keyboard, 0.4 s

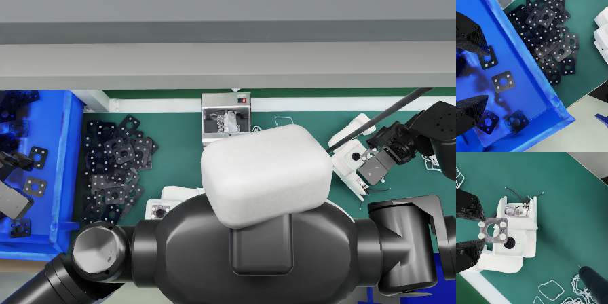R 375 1116 180, 1 100 2, -66 -1 75, 27. L -475 1026 99, 1 100 -1, -59 0 -80, 59. Camera 1270, 0 99 16, 100 0 0

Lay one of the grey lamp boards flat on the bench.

R> d96 f26 s10 k1 q1 j1 x6 L> d72 r8 w34 e30
